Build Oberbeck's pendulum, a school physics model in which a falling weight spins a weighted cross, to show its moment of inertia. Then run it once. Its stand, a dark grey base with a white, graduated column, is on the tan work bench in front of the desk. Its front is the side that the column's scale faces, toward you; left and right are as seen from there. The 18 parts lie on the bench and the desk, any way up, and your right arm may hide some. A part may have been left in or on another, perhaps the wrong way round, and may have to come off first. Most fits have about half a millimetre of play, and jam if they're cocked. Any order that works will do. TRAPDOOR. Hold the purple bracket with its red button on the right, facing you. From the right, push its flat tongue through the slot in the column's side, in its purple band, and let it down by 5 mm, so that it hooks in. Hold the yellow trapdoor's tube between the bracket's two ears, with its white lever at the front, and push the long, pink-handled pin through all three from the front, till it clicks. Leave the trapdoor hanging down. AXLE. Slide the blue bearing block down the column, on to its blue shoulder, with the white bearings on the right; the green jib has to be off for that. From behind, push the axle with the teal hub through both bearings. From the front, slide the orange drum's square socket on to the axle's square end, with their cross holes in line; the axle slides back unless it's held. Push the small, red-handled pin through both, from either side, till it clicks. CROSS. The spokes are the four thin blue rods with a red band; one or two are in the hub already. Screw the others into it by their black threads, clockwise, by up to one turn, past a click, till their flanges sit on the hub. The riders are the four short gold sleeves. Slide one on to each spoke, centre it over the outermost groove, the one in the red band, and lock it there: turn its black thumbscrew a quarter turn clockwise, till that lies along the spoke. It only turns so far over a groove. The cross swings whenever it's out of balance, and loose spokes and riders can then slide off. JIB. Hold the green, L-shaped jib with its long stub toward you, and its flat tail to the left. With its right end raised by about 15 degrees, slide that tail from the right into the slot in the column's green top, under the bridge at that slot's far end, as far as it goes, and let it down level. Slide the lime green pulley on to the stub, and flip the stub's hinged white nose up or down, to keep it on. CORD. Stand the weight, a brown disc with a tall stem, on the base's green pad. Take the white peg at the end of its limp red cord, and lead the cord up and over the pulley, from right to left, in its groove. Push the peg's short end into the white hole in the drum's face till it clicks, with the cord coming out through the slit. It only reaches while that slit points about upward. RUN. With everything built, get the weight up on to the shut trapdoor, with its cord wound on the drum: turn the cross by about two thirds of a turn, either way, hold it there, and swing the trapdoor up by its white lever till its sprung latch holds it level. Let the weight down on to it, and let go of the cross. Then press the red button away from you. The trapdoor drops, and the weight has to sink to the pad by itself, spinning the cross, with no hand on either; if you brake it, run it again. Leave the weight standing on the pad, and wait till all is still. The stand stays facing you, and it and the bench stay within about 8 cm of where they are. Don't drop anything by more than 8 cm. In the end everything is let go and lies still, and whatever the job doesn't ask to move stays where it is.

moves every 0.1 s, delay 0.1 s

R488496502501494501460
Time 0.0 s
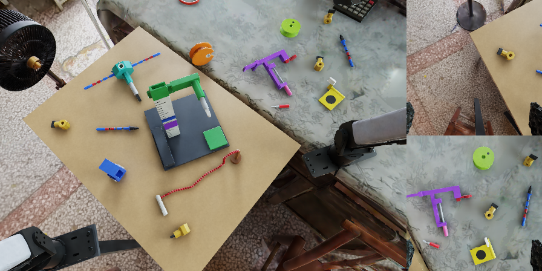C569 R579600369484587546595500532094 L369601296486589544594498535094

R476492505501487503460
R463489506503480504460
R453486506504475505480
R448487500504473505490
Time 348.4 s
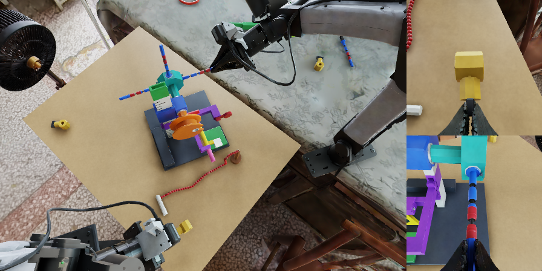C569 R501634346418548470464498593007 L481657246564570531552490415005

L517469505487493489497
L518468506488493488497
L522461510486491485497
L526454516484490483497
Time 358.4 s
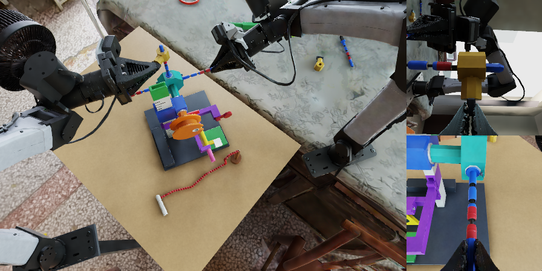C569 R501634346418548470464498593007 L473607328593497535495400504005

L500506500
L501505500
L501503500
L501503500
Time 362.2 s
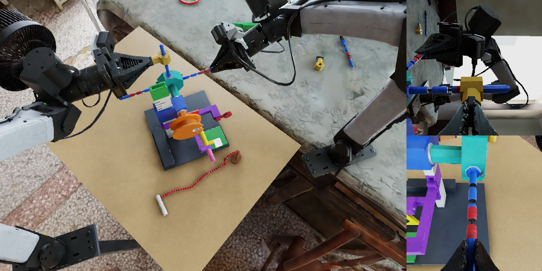C569 R501634346418548470464498593007 L468610335592497539496400500005

L505502492499504500500
L504502492499504500500
L504502492499504500500
L504502492499504500500
L504502493499504500500
L504502493499504500500
L504502493499504500500
L503502494499503500500
L503502494499503500500
L502502495
L502502496
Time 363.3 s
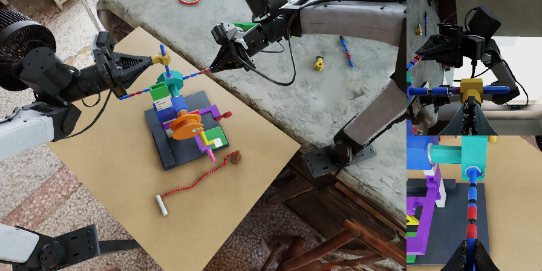C569 R501634346418548470464498593007 L469610335592497538496400501005

L501502496
L501502496
L501502497
L500502497
L501503497500501501500
L501503497
L502503496
L502503495
L502502495
L502501496
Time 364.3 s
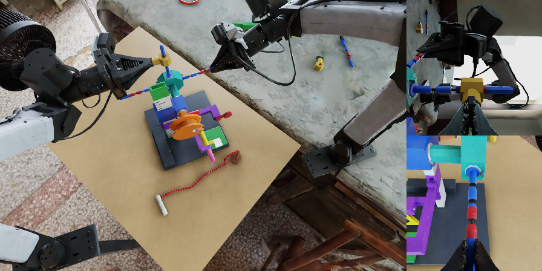C569 R501634346418548470464498593007 L469611334593497538496400502005

L502500496
L502499496
L502499496
L502499497
L502498497
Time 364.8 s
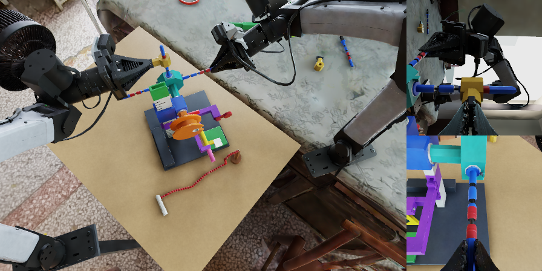C569 R501634346418548470464498593007 L468611334593498538497400502005

L502498497
L502497497
L502497497
L502497498
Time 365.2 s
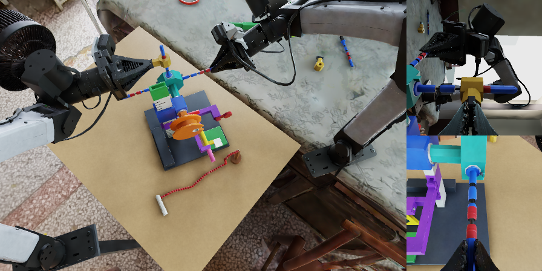C569 R501634346418548470464498593007 L469611334593498538497400501005

L502497498
L502497499
L502497499
L501498499
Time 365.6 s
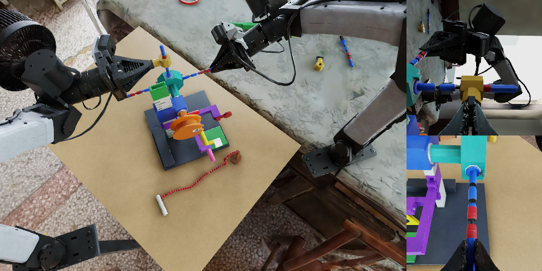C569 R501634346418548470464498593007 L469611334593498538497400502005

L501498499
L501498499
L500498499
L500498500
L500498500
L500498500
L500498500
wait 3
L500500500502500499490
L500502500503500497496
L501500500503500497500
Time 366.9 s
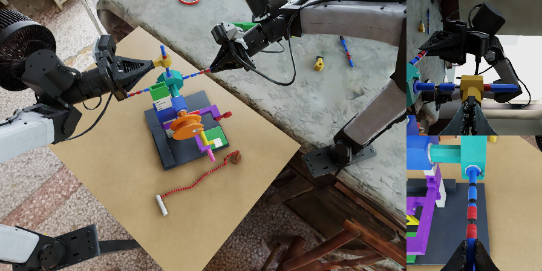C569 R501634346418548470464498593007 L469611333593498538497400502005

L501499500502500498500
L501497500
L501497501
L501497501
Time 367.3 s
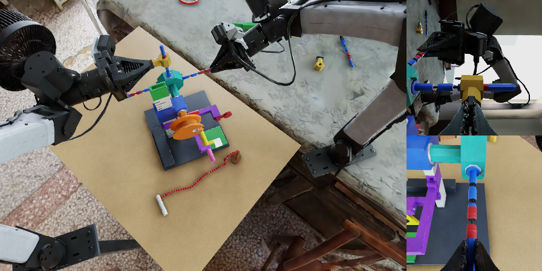C569 R501634346418548470464498593007 L469611333592497538496400500005

L501497501
L501497501
L501497501
L501497500
L501497501
L501497501
L501497501
L501498501
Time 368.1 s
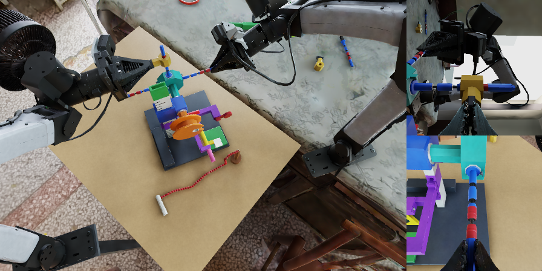C569 R501634346418548470464498593007 L469610333592496538496400501005

L501498501
hold
hold
hold
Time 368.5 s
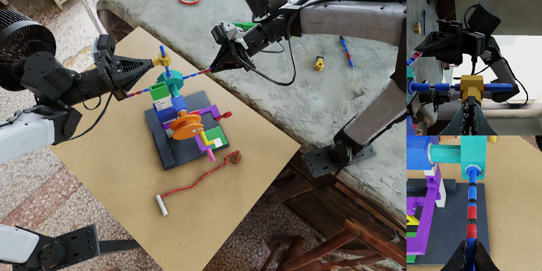C569 R501634346418548470464498593007 L469610333592496538495400500005

hold
hold
L501502500
L500503500
